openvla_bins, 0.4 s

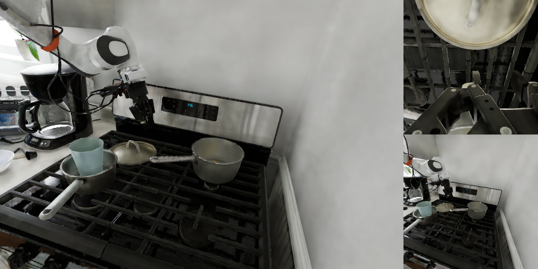R -206 -37 769, 24 93 30, 22 -35 91, 42. Camera 486, 11 -89 -43

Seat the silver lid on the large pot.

84 138 137 131 166 145 123
